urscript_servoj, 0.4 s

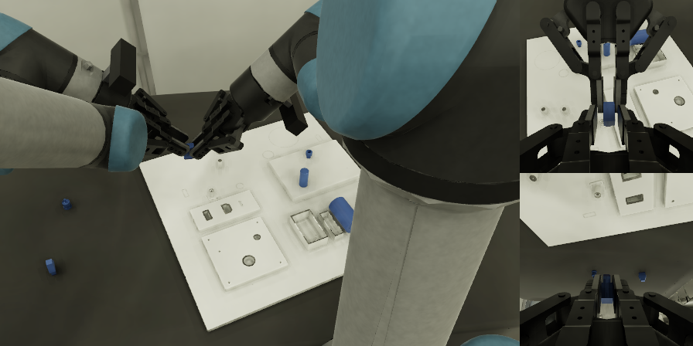R joints -186 -83 123 -124 -45 82, 466 10 147, 0 71 -71, -100 0 0, 11. L joints -200 -79 125 -154 -132 63, 468 48 162, 0 -71 -70, -100 0 0, 21. Camera -127 22 700, 68 -13 -72, -17 -98 1
servoj([-3.2439, -1.4409, 2.1403, -2.1669, -0.7937, 1.4268]) # right
rq_move(222) # right
servoj([-3.4873, -1.3856, 2.1751, -2.6882, -2.3008, 1.0999]) # left
rq_move(192) # left

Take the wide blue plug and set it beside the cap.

servoj([-3.2439, -1.4402, 2.1405, -2.1680, -0.7937, 1.4270]) # right
rq_move(254) # right
servoj([-3.4851, -1.3823, 2.1802, -2.6920, -2.3030, 1.1026]) # left
rq_move(229) # left
